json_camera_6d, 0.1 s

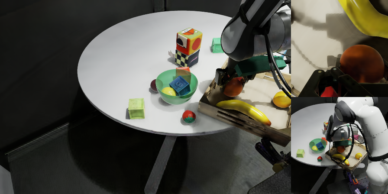R 322 -31 734, 8 70 71, -99 16 -4, 70. Camera 561, -8 -70 -71
{"arm": {"position": [0.322, -0.031, 0.734], "rotation": [0.142, 0.696, -0.703, -0.986, 0.159, -0.042], "gripper": 0.070}}

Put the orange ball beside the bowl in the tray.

{"arm": {"position": [0.322, -0.032, 0.734], "rotation": [0.142, 0.697, -0.703, -0.986, 0.159, -0.042], "gripper": 0.035}}
